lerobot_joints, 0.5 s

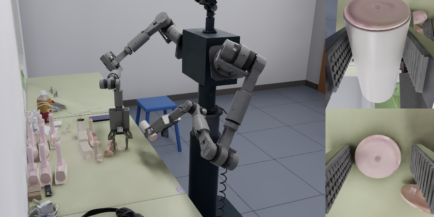R joints -38 88 37 -80 50 92 -9, 415 -97 17, 0 0 -100, 98 -19 0, 51. L joints 59 82 -15 -122 -2 58 140, 288 3 112, 27 -72 -64, 94 34 1, 41. Torso joints 102. Base. Camera 771 1597 846, -30 -89 -34, -95 32 0
{"right_j1.pos": -38.2, "right_j2.pos": 87.6, "right_j3.pos": 37.4, "right_j4.pos": -79.5, "right_j5.pos": 49.7, "right_j6.pos": 92.2, "right_j7.pos": -9.3, "right_grip.pos": 64, "left_j1.pos": 58.8, "left_j2.pos": 81.8, "left_j3.pos": -15.3, "left_j4.pos": -122.0, "left_j5.pos": -1.8, "left_j6.pos": 58.3, "left_j7.pos": 140.3, "left_grip.pos": 50, "t1.pos": 102.2, "forward.pos": 0.0, "left.pos": 0.0, "turn_left.pos": 0.0}

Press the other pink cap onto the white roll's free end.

{"right_j1.pos": -38.3, "right_j2.pos": 87.6, "right_j3.pos": 37.4, "right_j4.pos": -79.6, "right_j5.pos": 49.6, "right_j6.pos": 92.2, "right_j7.pos": -9.3, "right_grip.pos": 30, "left_j1.pos": 58.9, "left_j2.pos": 82.0, "left_j3.pos": -15.2, "left_j4.pos": -121.8, "left_j5.pos": -1.7, "left_j6.pos": 58.5, "left_j7.pos": 140.2, "left_grip.pos": 37, "t1.pos": 102.2, "forward.pos": 0.0, "left.pos": 0.0, "turn_left.pos": 0.0}
